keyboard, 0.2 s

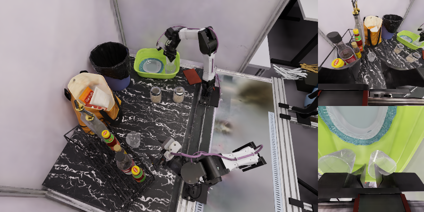R 90 892 976, -35 93 4, 2 -3 100, 27. L -20 628 183, -75 9 65, 65 -1 76, 69. Camera 972, 0 86 52, 100 0 0

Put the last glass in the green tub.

R> d1 r18 s3
